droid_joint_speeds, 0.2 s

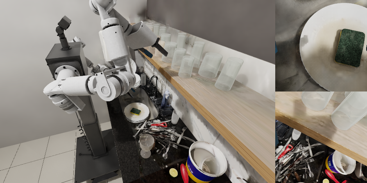R joints 20 54 62 -98 65 131 9, 461 -389 857, 77 2 -64, 33 -87 37, 94. L joints 52 83 -15 -90 -10 67 -50, 476 111 240, 55 -29 -78, -47 -88 0, 93. Camera 180 -932 1083, 25 76 -60, 95 -31 0

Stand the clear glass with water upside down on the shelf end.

[0.00, 0.00, 0.00, 0.00, 0.00, 0.00, 0.00, 0.00, -0.01, -0.11, -0.24, -0.64, 0.15, 0.72, -0.25, 0.00]
